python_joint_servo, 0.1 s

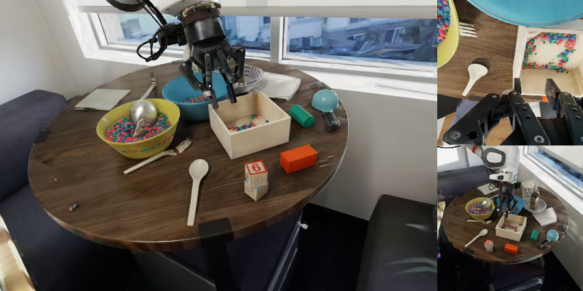R joints 29 24 -44 -108 -14 121 105, 569 -218 97, -18 -45 -88, 93 -37 0, 36. Camera 237 -578 362, 51 60 -61, 71 -70 -10
arm.servo_j([0.505, 0.412, -0.773, -1.883, -0.246, 2.105, 1.839])
arm.gripper.move(0.036)

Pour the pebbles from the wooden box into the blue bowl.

arm.servo_j([0.543, 0.389, -0.792, -1.911, -0.274, 2.071, 1.911])
